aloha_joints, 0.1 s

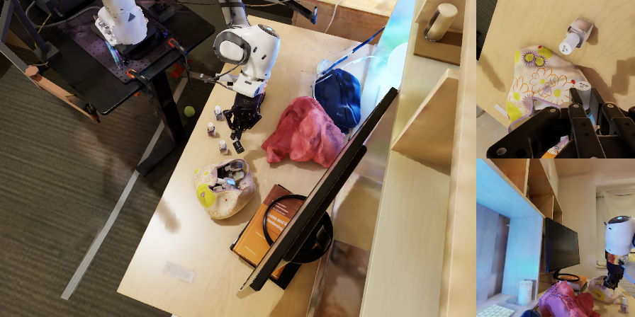R joints 36 42 -39 -109 -18 148 48, 658 -94 118, 13 -55 -82, 49 76 -43, 16. Camera 1074 -530 1138, -31 33 -89, 74 67 -1
[0.636, 0.740, -0.687, -1.906, -0.306, 2.585, 0.841, 0.18]

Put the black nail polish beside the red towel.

[0.687, 0.702, -0.688, -1.974, -0.300, 2.636, 0.905, 0.07]
